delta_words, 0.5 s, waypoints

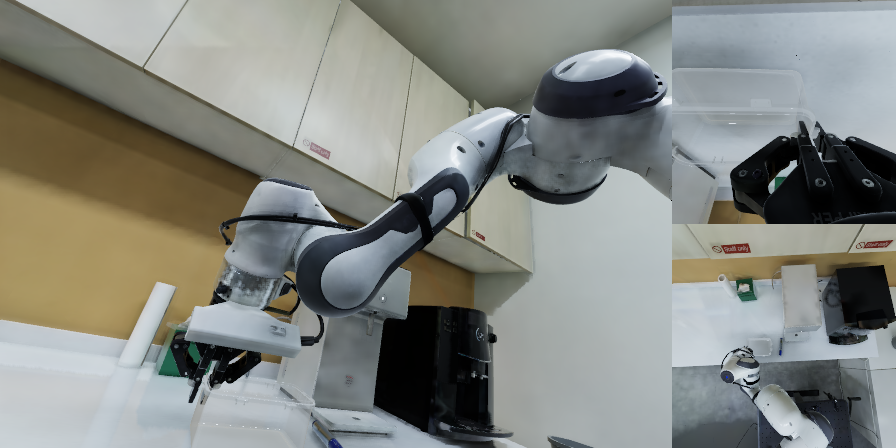R -184 122 482, -23 88 42, -88 0 -48, 14. Camera 182, -8 -37 93, 98 -21 0

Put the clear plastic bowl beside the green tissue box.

R left 2 up 10 away 2 tipaway 0 close 13
